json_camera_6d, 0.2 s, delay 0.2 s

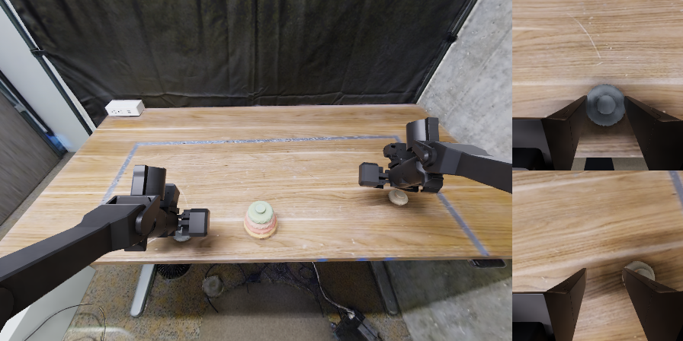R 372 37 629, 9 24 97, 99 11 -12, 43. L -200 136 562, 1 23 97, 100 -1 -1, 44. Camera 547, -1 -69 -72
{"right": {"position": [0.372, 0.037, 0.629], "rotation": [0.131, -0.965, 0.229, 0.987, 0.106, -0.117], "gripper": 0.043}, "left": {"position": [-0.200, 0.136, 0.562], "rotation": [-0.004, -0.974, 0.228, 1.000, -0.007, -0.014], "gripper": 0.044}}

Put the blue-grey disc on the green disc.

{"right": {"position": [0.433, 0.053, 0.625], "rotation": [0.241, -0.947, 0.213, 0.959, 0.198, -0.204], "gripper": 0.043}, "left": {"position": [-0.200, 0.136, 0.562], "rotation": [-0.004, -0.974, 0.227, 1.000, -0.007, -0.013], "gripper": 0.043}}
